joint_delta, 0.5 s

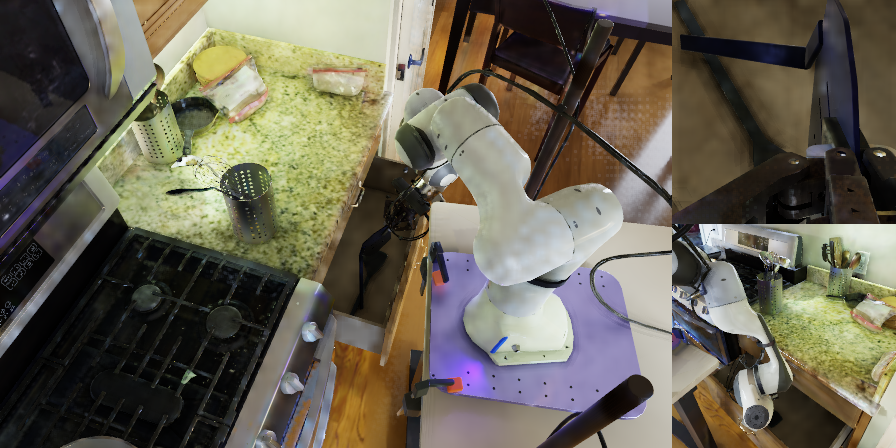R joints -56 85 -21 -83 82 113 -1, 438 247 -213, -40 58 -71, 71 69 16, 3. Camera -521 274 1079, 60 8 -80, 13 -99 0

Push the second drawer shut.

R497507501515493507502545
